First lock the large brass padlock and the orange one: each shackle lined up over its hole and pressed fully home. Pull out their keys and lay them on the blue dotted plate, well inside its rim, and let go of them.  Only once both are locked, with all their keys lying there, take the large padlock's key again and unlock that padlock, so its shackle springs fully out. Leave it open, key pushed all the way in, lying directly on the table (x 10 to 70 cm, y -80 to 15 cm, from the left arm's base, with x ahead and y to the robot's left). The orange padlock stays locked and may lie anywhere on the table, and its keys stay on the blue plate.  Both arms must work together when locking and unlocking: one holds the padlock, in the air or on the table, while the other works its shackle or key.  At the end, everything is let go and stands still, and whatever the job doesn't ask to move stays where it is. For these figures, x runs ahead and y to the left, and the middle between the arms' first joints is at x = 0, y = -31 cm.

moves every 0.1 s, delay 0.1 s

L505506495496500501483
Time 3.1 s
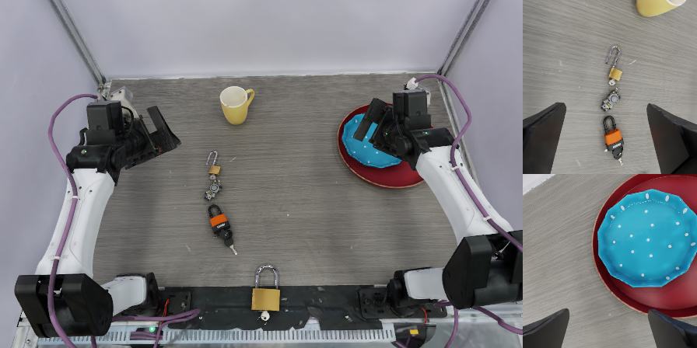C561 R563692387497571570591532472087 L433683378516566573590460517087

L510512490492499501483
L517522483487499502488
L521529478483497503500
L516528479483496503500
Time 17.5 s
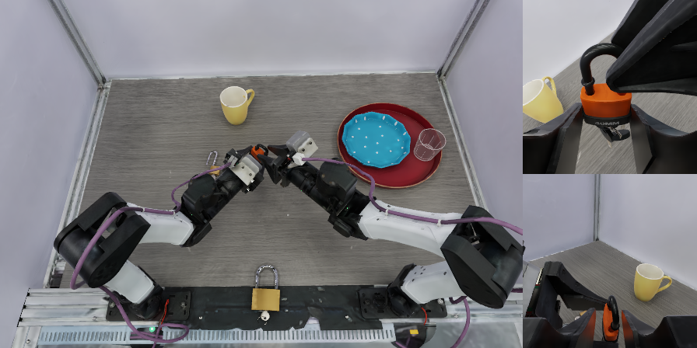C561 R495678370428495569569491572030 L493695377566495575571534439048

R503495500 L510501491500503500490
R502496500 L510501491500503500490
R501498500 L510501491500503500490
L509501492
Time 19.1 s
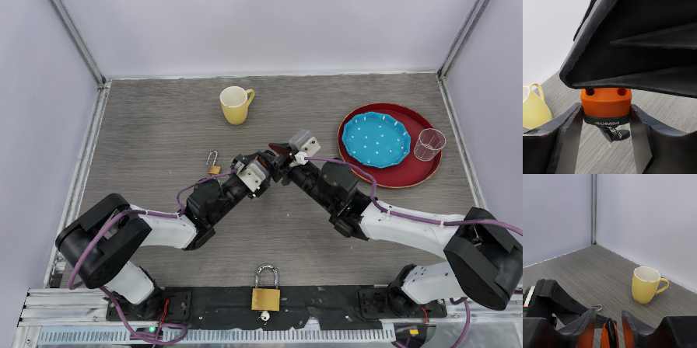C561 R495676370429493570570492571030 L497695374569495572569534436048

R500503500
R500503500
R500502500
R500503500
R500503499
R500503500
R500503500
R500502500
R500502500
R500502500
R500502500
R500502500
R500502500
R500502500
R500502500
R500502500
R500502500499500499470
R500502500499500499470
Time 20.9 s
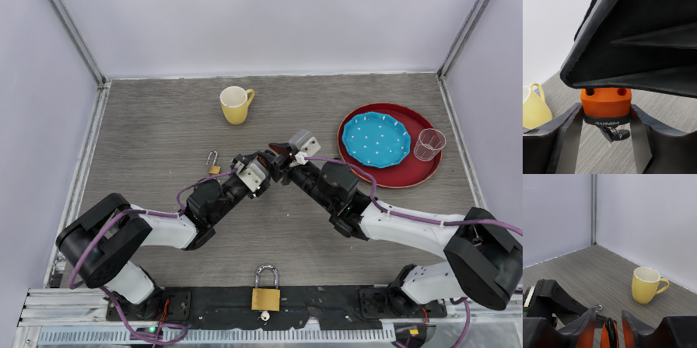C561 R495676370429493570570492571013 L497695374569494572569534436048

R500502500499500499481
R500502500499500499494
R500502500500500499494
R500502500500500499494
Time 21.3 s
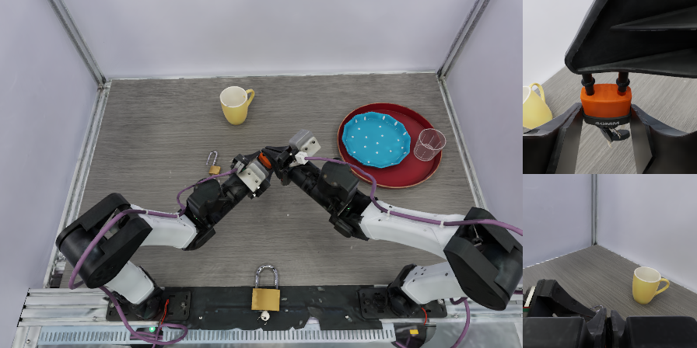C561 R495676370429493570570493571007 L497695374569494572569534436048

R501508500498500498494 L501495499501501499490
R502514499497500496494 L502489499502502498490
R502521499496500495494 L503483499503502497490
R503526499495500494494 L504477499505502496490
R503531499494500493494 L506473498506502495490
R504534499493500492494 L506468499507502494490
R504537499493501491494 L505465500507502493490
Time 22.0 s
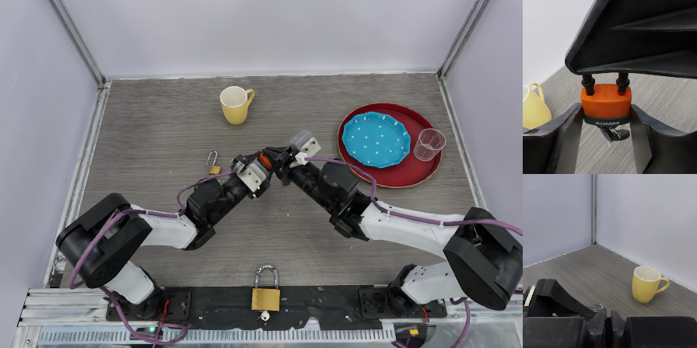C561 R495677370429493570570493571007 L497695373570495572569533435048

R503535499493500492494 L505465500507502493490
R503536498492500491494 L505462500508502492490
R504537499492500491494 L505458500509502491490
R503538498492500491494 L506454500510502490490
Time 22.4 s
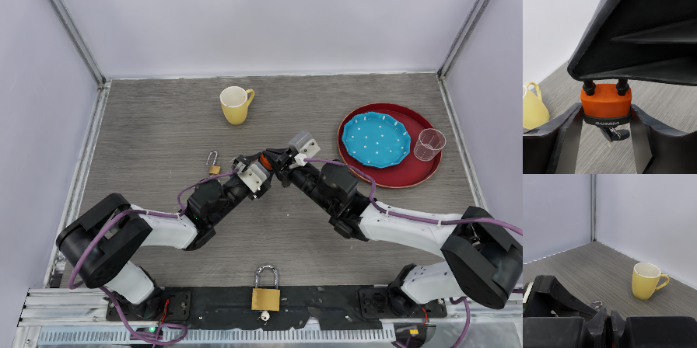C561 R495678370429494570570493571007 L498696373570496571568533435048

R504541498491500490494 L506452501511502490490
R503541497491500490494 L506451501511502490490
R504540497491500490494 L506451501511502490490
R504540497491500490494 L505452501511502490490
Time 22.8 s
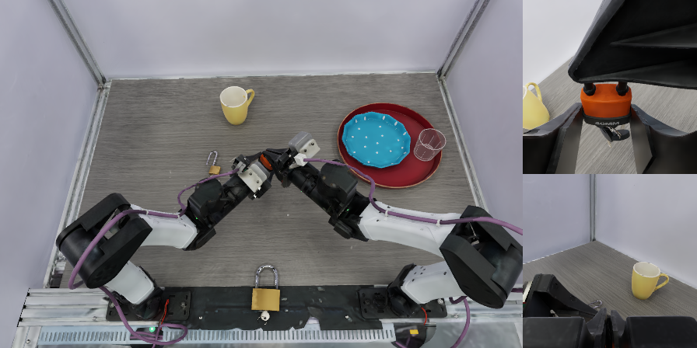C561 R496678371429494571571493570007 L498695373570496571568533435048

R504540497492500490494 L505452500511502490490
R504539497492499490494 L504453500511502490490
R503539497491499490494 L504454500510501490490
R502539496491499490494 L502458500510501490490
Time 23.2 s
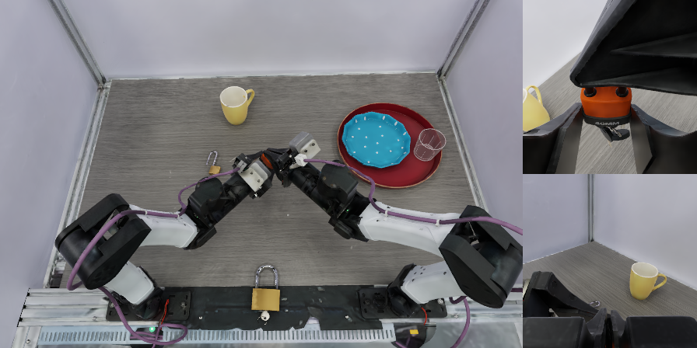C561 R496678371430493571571492570007 L498694373571495571568534435048

R502540495490498489494 L503460500509501490490
R502542495490499489494 L503464499509501490490
R503546496489499488494 L503468499508501491490
R502549495488498487494 L502471499507501492490
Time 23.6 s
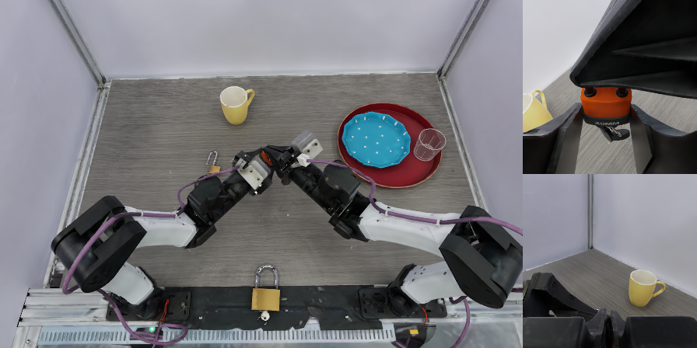C561 R496675371430488571572492569007 L499691374570493571568535436048

R502552496487499486494 L502474498507501492490
R502555495486498485494 L502477498506502493490
R501557495485498485494 L501479498506502493490
R502557495485499485494 L501480498506501493490
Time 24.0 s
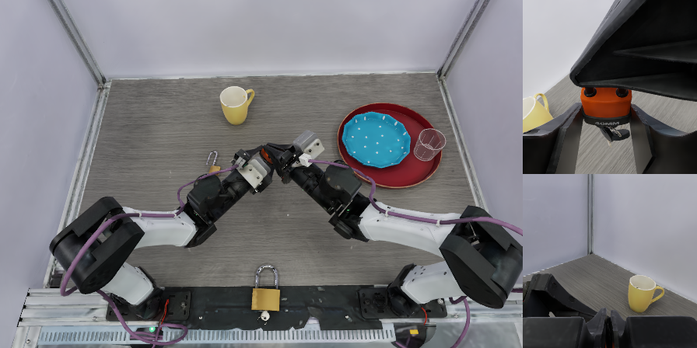C561 R496673371431486571572492569007 L499689374570492571569534436048

R502557495485498484494 L501480498506502493490
R501545496487498487494 L499491498503501496490
R500533497490498490494 L497503499501500498490
R497521496492498492494 L495514499498499501490
R496510497495498495494 L492526500496498504490
R496511498495498495522 L492525500496498504490
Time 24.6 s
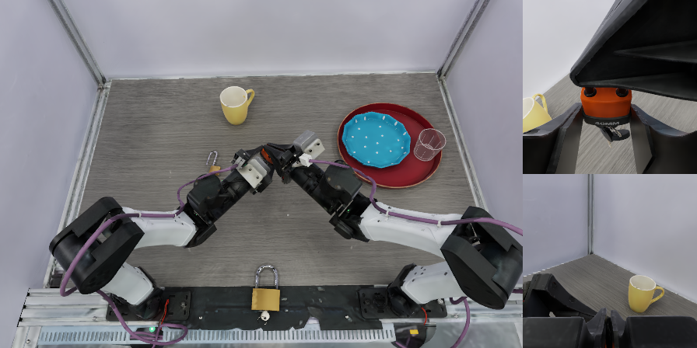C561 R496673371430486571572492569007 L499689374571491570569533435048

R497512499495498495522 L492525500497498504490
R497513499494498495519 L493526499496498504490
R498507500496499497500 L492536500494497508490
R498507500496499497500 L491537501493497508490
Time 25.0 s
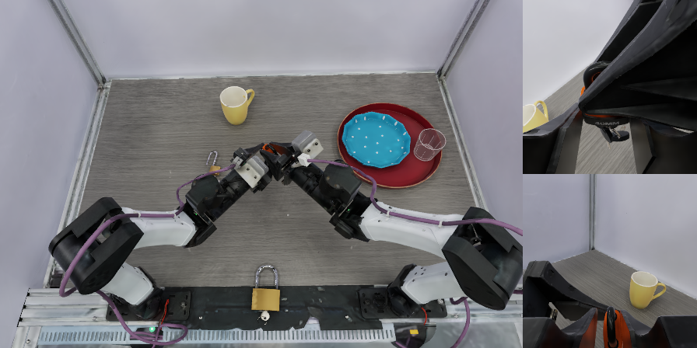C561 R496674371430489570571492570026 L499686374571487569569533436048

R498507500496499497500 L491537501493497508490
R498508500496499497500 L492536501493497508490
R498507500496499497500 L486536505492494507490
R498504500497499498500 L480534511490491506490
R499501499498499499500 L469530521488485505490
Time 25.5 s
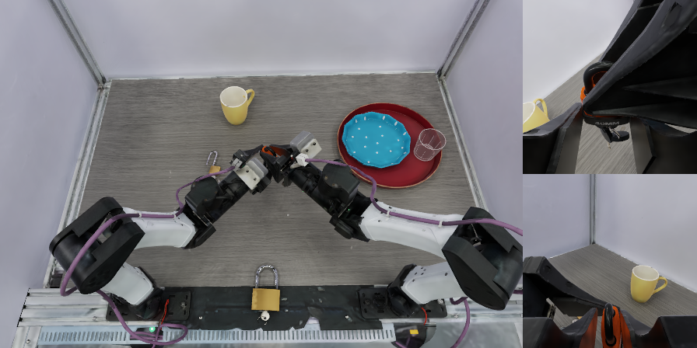C561 R496679370429496570570492571027 L498688374570488570569533436048

R501496497499499500500 L459526530486480503490
R501494497 L462526528486480503490
R504494493500498500500 L462525526483478503490
R507493490500497500500 L463523524481477501490
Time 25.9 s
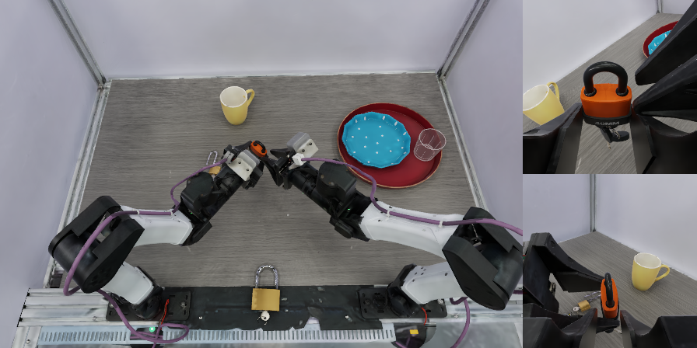C561 R496682370429502570570492571027 L491691379561492579577528443048

R510494486499497499500 L468522519477476500490
R512493486500497500500 L473527514473475499490
R513495486499498500514 L479538507468476500490
R513500487499498500514 L482547502464477501490
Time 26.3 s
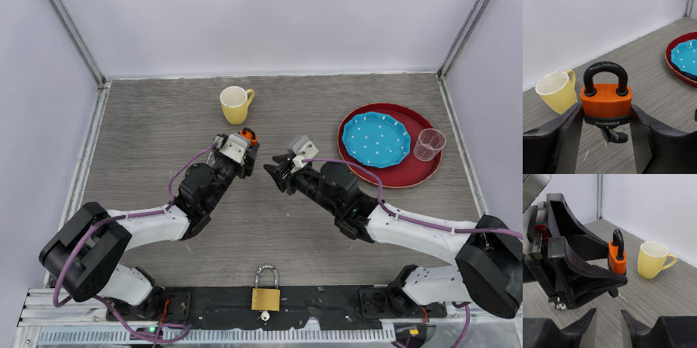C561 R498685365425511566565492575036 L485686385543497590590511457048

R512502490498498499510 L482551498463478502490
R510502492498498499500 L480551496463478502490
R508500495498499499500 L477549493464477503490
R506499496499499499500 L477548491464477503490
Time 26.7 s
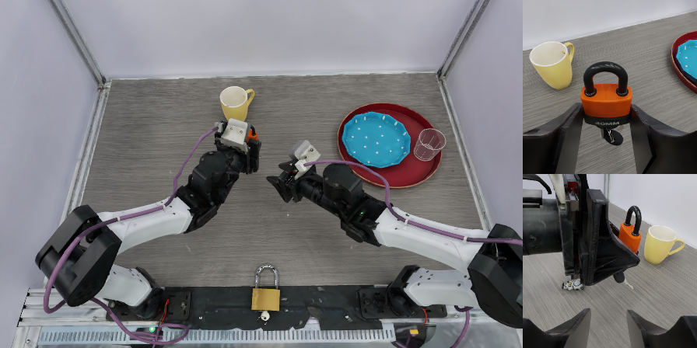C561 R500690362425520563563493578041 L486689386533513593594495467048

R503498499499499500500 L476546490464477503490
R501495502500499500500 L474547488464477504490
R498492506501499501500 L474550486463477505490
R494490509501499501500 L473556484462477506490
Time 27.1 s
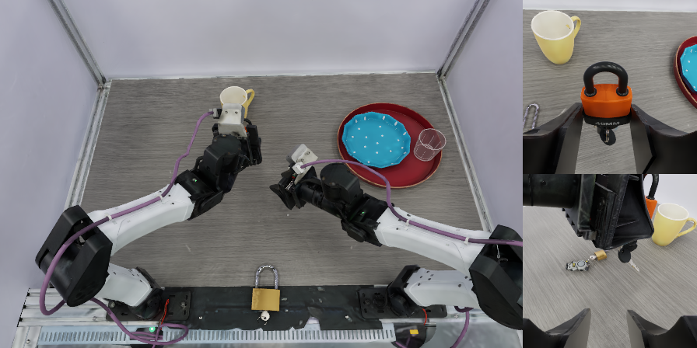C561 R502697359425531558560495580041 L486687387521532592596476487048

R489489513501498501500 L472560482461478507490
R486487516501498501500 L470559479461478508490
R485487518502498501500 L468555478462478508490
R485488518502498501500 L466551478462478508490
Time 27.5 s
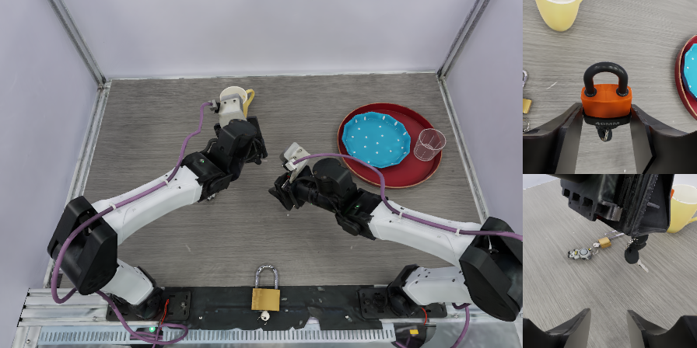C561 R500700361425539554558498582041 L487692387513550585595468504048

R485489518502498501500 L464549477462478507490
R484489519502498501500 L464549474462479507490
R484488520503498501500 L464548471461479507490
R483488520503498501500 L464547469460480507490
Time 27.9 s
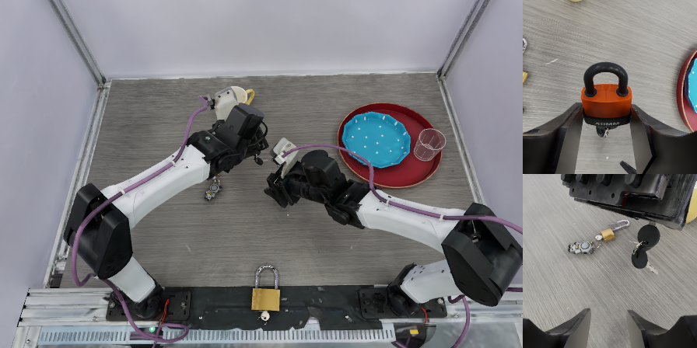C561 R497705363426546549556501583041 L486695388506567574589463527048

R483489520503498500500 L465545468460480507490
R483490520503497500500 L464543466460480507490
R484490520504497500500 L465541463461482507490
R486489519504497500500 L465539462463484508490
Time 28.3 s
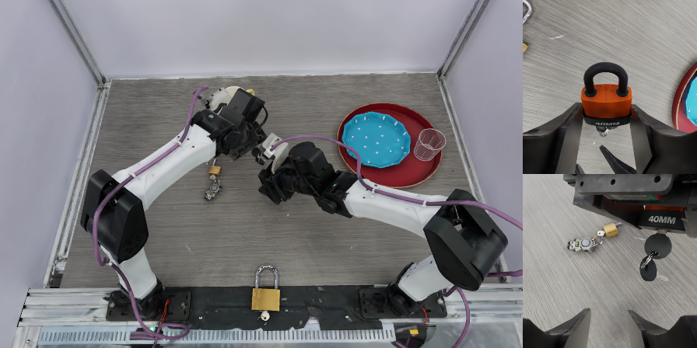C561 R493708365428554544554503584041 L485698389503583556579463550048

R487488518505498501500 L466536461465486509490
R489484517507498503500 L467533462470490511490
R491482515508499504500 L467531461468489510490
R493480514509499505500 L467531461465486508490
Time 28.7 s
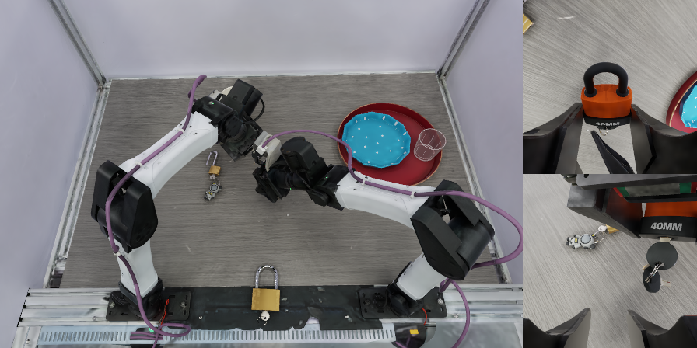C561 R492711366429558541552504585041 L485701388504589545572467561048

R492478515509500505500 L466531462461484507490
R492478516509500506500 L466533461459482506490
R492477516510500506500 L466533455457483505490
R492479515509500506500 L468531451456483505490
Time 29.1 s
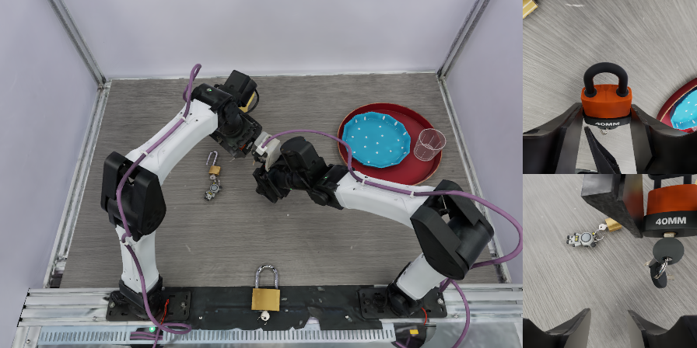C561 R492709367429557542552503585041 L483704390506596528560474576048

R493481512508500505500 L470526451462487507490
R493484509506500505500 L472521452468492509490
R495489507504500504500 L474518452473496511490
R498494504503501502500 L474516454475498512490
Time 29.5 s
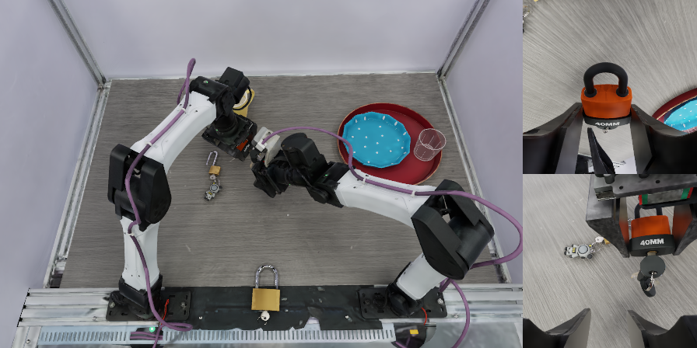C561 R490706370427551544552500586041 L482706388509598518554480582048

R499497502 L474516457477498512490
L473516458477498512490
L474516459478499512490
R501501498 L475514461479499511490
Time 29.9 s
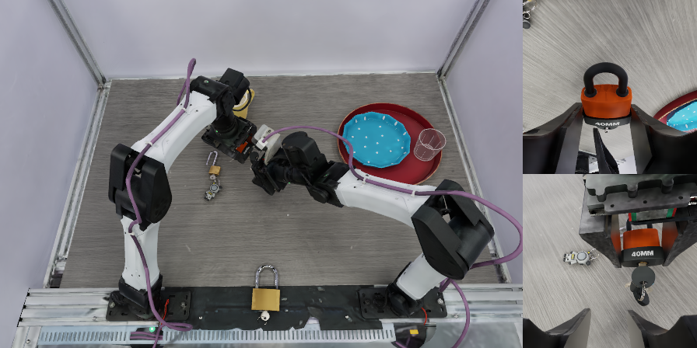C561 R490705370426550545552500585041 L481707387507599513553485583048

R500501498 L478509464482499510490
R501501498 L481503467485500508490
R501501498 L484500471488500507490
L487499475489500506490
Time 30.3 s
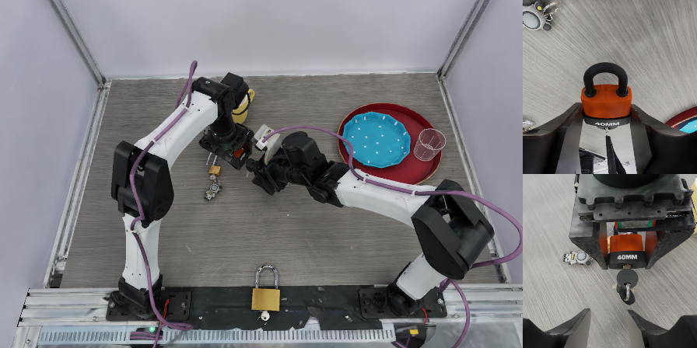C561 R490705370426550545552500585041 L479710383503600506553493585048

L489499479491500505490
L491499482493500504490
L493499487495500503490
L495499491497500502490
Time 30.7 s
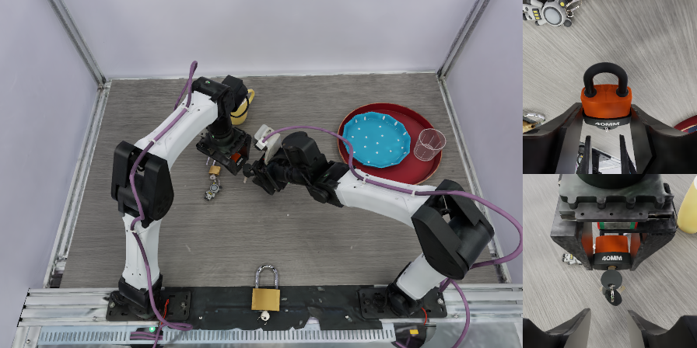C561 R490705370427550545552499585041 L477710379500600499553501585048

L497499494
L499499497
hold
hold
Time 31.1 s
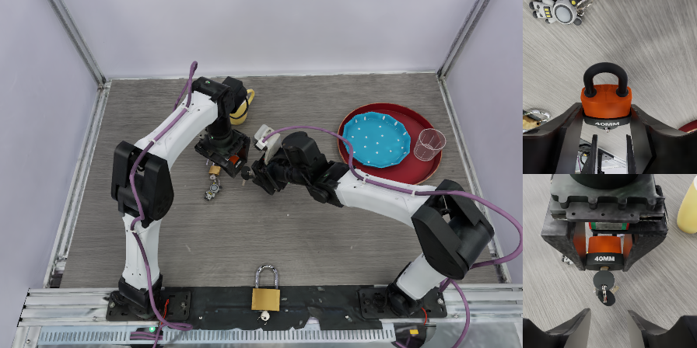C561 R490705370427550545552499585041 L476710378499600498553502585048

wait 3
R500502498 L505499497
R499503498500500501500 L510499494
R499504498501501501500 L515499491
R498505497 L517499490
R498505497 L517498490
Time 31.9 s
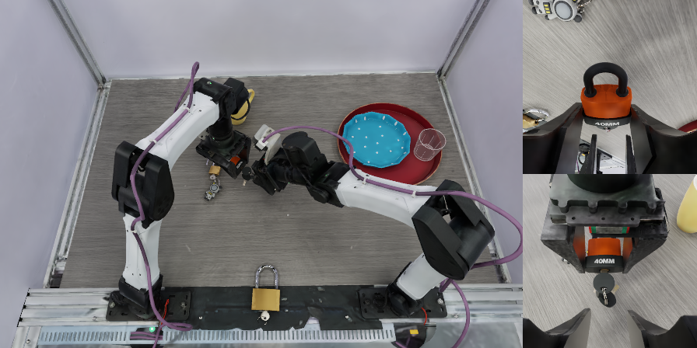C561 R490706370427551546553499585041 L479710376499600498553503585048

R497503497 L513498493
R497502498 L510498495
R497502498 L509498496
R497502498 L509498495
